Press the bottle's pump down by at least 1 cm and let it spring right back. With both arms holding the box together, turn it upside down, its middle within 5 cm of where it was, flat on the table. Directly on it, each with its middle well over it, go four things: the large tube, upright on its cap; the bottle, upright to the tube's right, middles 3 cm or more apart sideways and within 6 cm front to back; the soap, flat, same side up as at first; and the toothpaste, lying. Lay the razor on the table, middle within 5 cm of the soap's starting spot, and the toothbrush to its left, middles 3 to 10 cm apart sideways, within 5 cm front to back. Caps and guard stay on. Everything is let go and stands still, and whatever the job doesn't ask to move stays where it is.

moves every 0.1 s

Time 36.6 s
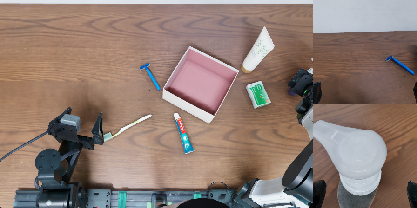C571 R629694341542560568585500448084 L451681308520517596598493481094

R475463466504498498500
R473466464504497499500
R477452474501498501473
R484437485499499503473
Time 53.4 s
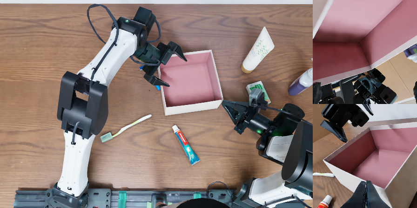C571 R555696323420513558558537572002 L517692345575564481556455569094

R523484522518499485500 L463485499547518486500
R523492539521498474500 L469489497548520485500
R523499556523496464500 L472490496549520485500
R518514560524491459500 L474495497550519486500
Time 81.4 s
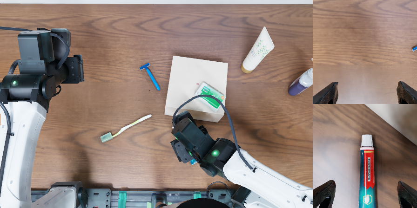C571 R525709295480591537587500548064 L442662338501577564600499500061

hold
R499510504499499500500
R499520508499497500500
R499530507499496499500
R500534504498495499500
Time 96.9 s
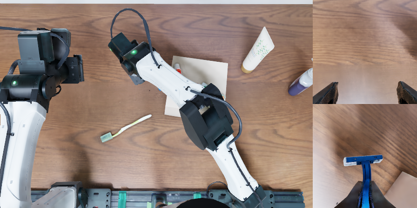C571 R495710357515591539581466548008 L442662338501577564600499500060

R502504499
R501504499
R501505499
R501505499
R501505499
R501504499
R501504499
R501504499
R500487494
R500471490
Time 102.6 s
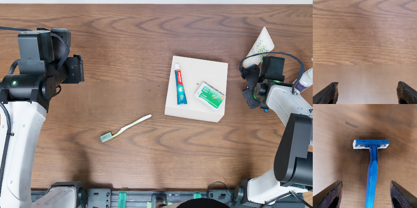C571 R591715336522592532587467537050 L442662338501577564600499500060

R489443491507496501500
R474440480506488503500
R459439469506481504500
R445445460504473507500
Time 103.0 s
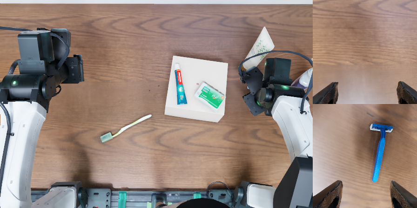C571 R583699325515593533584470546050 L442662338501577564600499500060

R439455452501469508500
R436462450500465509500
R435465449499463510500
R429470454499461512500
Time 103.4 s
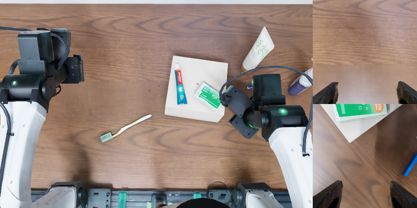C571 R563689306496596528565481574050 L442662338501577564600499500060

R423474461499460513500
R415483477499460514500
R410490490499461515500
R409501504498462515500
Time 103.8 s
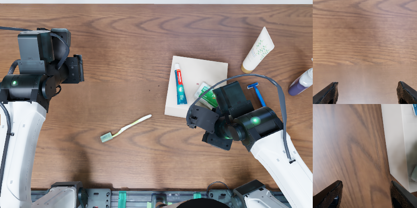C571 R536689298476596515528492596050 L442662338501577564600499500060

R410510513497463514500
R412513517497463514500
R412513517497463514500
R411512518497464515500
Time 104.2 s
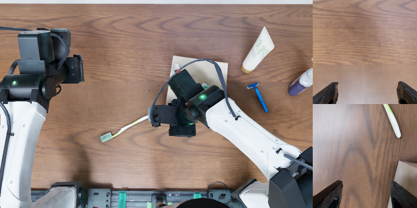C571 R509699304466594496492502600050 L442662338501577564600499500060

R409511518498465515500
R418510516499470515500
R427508514500475514500
R446505509501482512500
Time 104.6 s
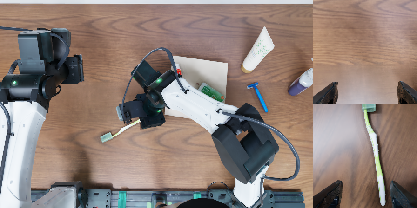C571 R486708309461590481465505594050 L442662338501577564600499500060

R459504506502487510500
R474498503502492508500
R482492503502495507500
R486487503502496507500
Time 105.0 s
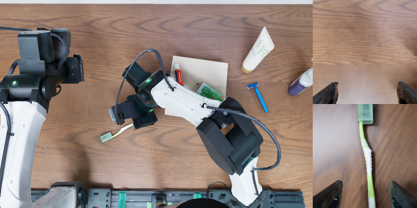C571 R481712309461589477459505591050 L442662338501577564600499500060

R486486504502497507500
R486486504502497507500
R487487504502497506500
R490489502502497505500
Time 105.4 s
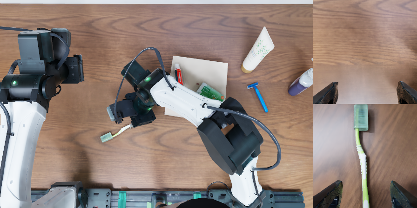C571 R479710310457588478458502591050 L442662338501577564600499500060

R494494500501498503500
R497497499
R499497500
R499498501
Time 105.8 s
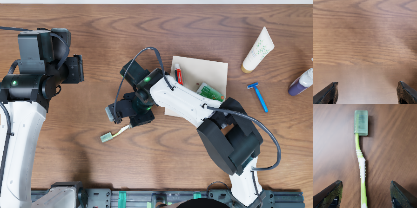C571 R478709310456587478456501590050 L442662338501577564600499500060

R500498501
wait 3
R497509496
R494518492500498500500
R496531488498498498500
R501544484496499495500
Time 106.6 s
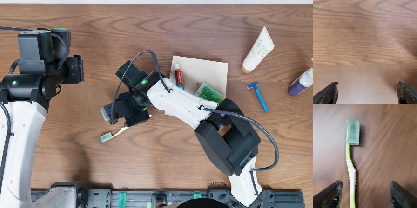C571 R473711310452586481454494588050 L442662338501577564600499500060

R507547485495500494500
R510541487495501494500
R511530491495501495500
R510523492496502495500
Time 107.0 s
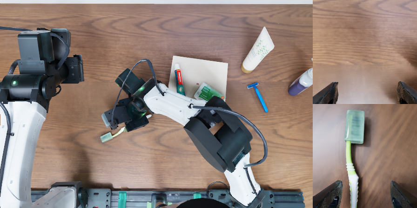C571 R472719309453586479453495588050 L442662338501577564600499500060

R510519492496502495495
R511517492496502495495
R511517491496501495490
R511517492496501495490
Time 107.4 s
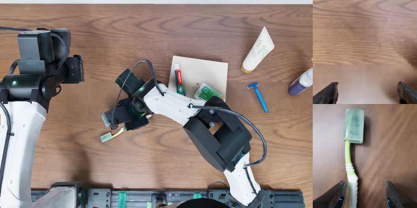C571 R472719309453586479453495588039 L442662338501577564600499500060

R511517492496502495490
R509514493496502496490
R505508496498501497490
R503505499499501498490
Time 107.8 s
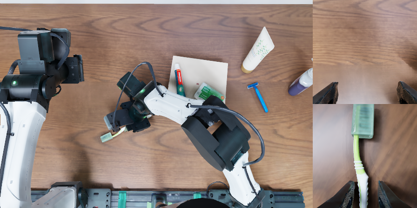C571 R474722307455586477454500589023 L442662338501577564600499500060

R503504500500500498490
R503504500500500498490
R503504500500500498491
R503504501500500498493
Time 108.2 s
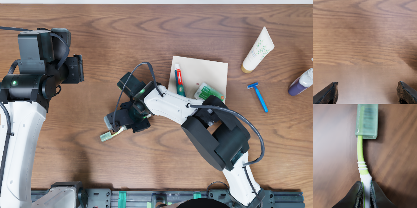C571 R474722306455586476454500589010 L442662338501577564600499500060

R503504501501500498495
R503504501501500498495
R503504501501500498495
R503504501501500498505
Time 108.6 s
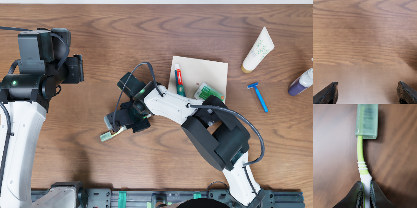C571 R474722306455586476454500589010 L442662338501577564600499500060

R504493501
R505482501
R506468504
R504455507
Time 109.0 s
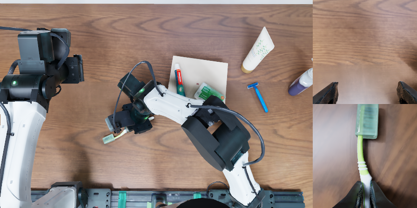C571 R477722304461588472454507588010 L442662338501577564600499500060

R497456511505500504500
R490458515508499508500
R487461515507499510500
R487462513506499510500
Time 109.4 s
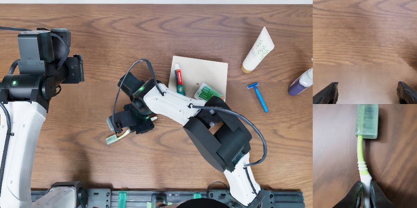C571 R479721304464589472454509588010 L442662338501577564600499500060

R486462513506499511500
R486462513506500511500
R488467511505500510500
R492477506503500507500
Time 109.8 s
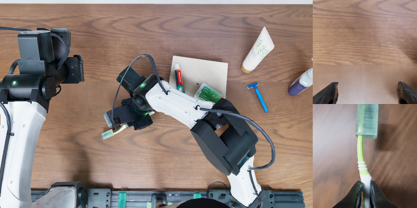C571 R477713307458588477453501588010 L442662338501577564600499500060

R496490501500500503500
R499498498
hold
hold
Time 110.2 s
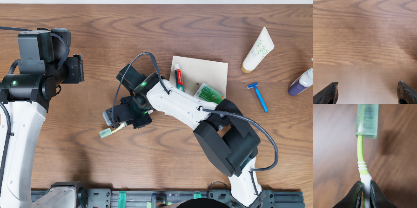C571 R476711307456587477453500588010 L442662338501577564600499500060

hold
hold
R503487497500502500500
R506473493500504500500
R512448485501509501500
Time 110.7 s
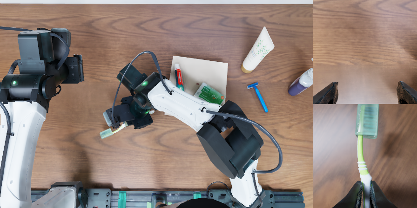C571 R477706306456587477455501589010 L442662338501577564600499500060

R516432479501514501500
R522427472500519500500
R526433471499522498500
R538445473497525496500
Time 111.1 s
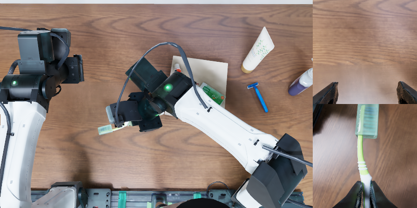C571 R484677298449585487471497595010 L442662338501577564600499500060

R548452479496527495500
R563467494497529495500
R573481506498530495500
R582499518498531495500
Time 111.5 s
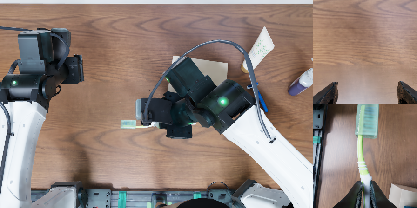C571 R505661295447585501499498600010 L442662338501577564600499500060

R583510521497529495500
R583515521497528495500
R581515520497526496500
R579514518497524497500
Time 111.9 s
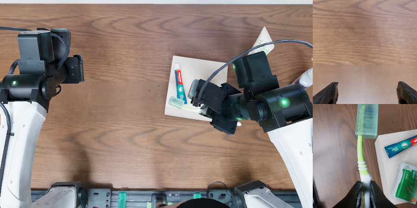C571 R535661304453586519536499593010 L442662338501577564600499500060

R578513517498522498500
R577513517498521499500
R577512517498520500500
R573522521497519500500
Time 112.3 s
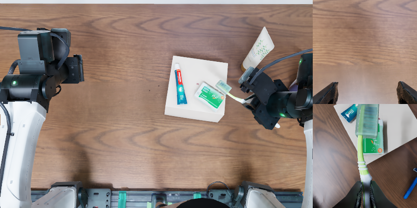C571 R563662310462587533564499577010 L442662338501577564600499500060

R570529528497519500500
R552547534499519500500
R536565535498520501500
R512585526493521505500
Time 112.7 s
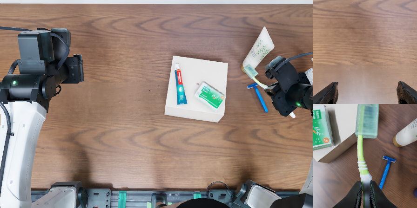C571 R581674324472584548578491562010 L442662338501577564600499500060

R500595521489524506500
R492597516487525506500
R488596513487524506500
R491586505487522505500
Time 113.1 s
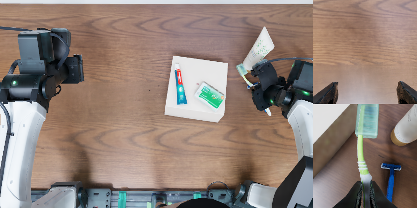C571 R579699335478583552589494546010 L442662338501577564600499500060

R494576498488519504500
R497560494490514502500
R498550491490510501500
R498541488491507500500
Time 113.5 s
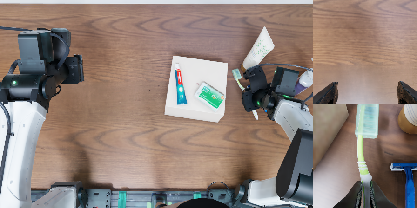C571 R578713337482584551594499535010 L442662338501577564600499500060

R498536488493505500500
R498529487493503499500
R497525486493502499500
R497521487493502499500
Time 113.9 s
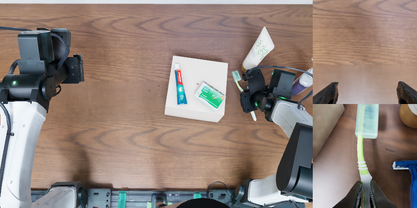C571 R579716337483584551594499533010 L442662338501577564600499500060

R497520487494501499500
R497520488494501499500
R497520488494501499500
R498516490495501500500
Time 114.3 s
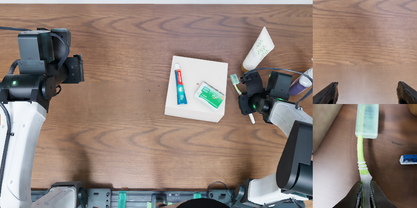C571 R578720335483586548595500532010 L442662338501577564600499500060

R500509495497501500500
R500503498
hold
hold
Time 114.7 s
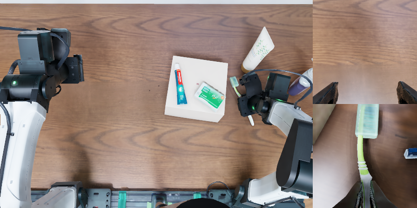C571 R578721334484587546595500532010 L442662338501577564600499500060

hold
hold
R500500500500500500537
R499500500500500500537
R500497500500500500519
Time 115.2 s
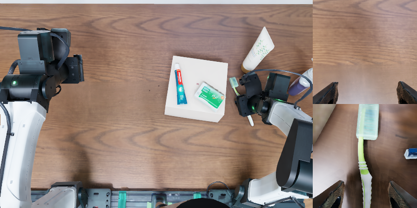C571 R578721334484587546595500532046 L442662338501577564600499500060

R500495500
R501488500501500499500
R502481499502500499500
R504470499504500499500
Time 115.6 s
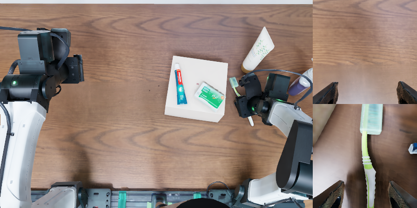C571 R577720332484588544595502532046 L442662338501577564600499500060

R505460500505500499500
R507452501507500499500
R510444505509500499500
R520428517519500502505
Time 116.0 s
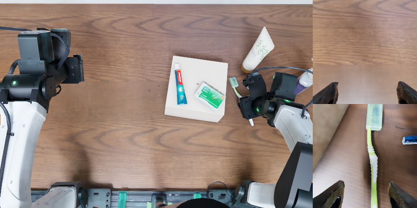C571 R578710329484588545595502530047 L442662338501577564600499500060

R527418525528499504505
R530415532533498507513
R528416534535496509511
R522427536531495509514
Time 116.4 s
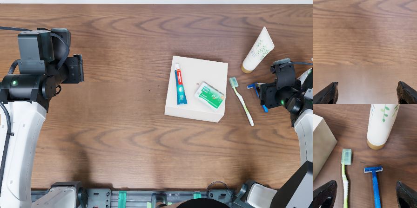C571 R589689338481569570596499527064 L442662338501577564600499500060

R516436534525495508510
R505458532516495507509
R500477529509497506505
R499488519504498504500
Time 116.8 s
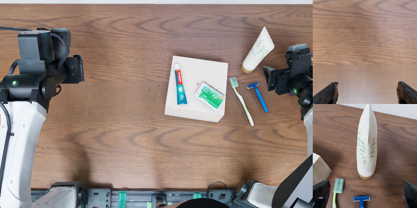C571 R592680347476557579596500529075 L442662338501577564600499500060

R500487511503499502500
R500484508504499501500
R500483507505498500500
R500483507505498500500
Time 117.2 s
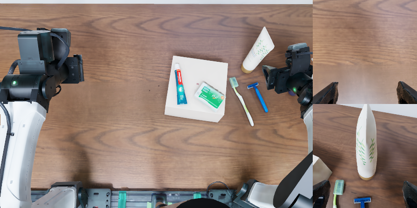C571 R592680348476557579596502528075 L442662338501577564600499500060

R500484507504498500500
R500487505503499500500
R500493503
R499498500
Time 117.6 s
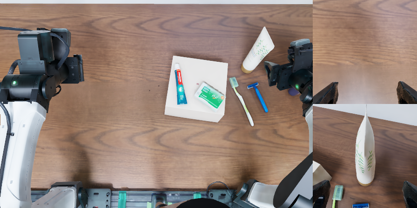C571 R592677350475554580596501530075 L442662338501577564600499500060

hold
hold
R498505509
R495511517
R492518531
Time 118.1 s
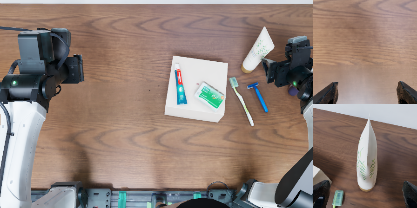C571 R590678354473553581595500532075 L442662338501577564600499500060

R491523538
R493519539498503499500
R495514535498504499500
R499507527499504499500
